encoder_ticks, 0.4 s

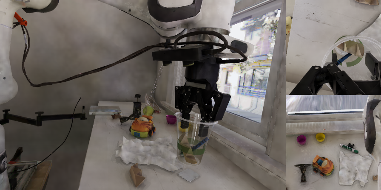R joints -7 8 -19 -103 3 110 -40, 536 -260 133, -3 0 -100, -23 97 1, 53. Camera 304 -579 255, 30 94 -14, 95 -29 8
1963,2137,1827,873,2077,3300,1595,53

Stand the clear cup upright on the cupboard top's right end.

1910,2140,1795,824,2093,3365,1481,54
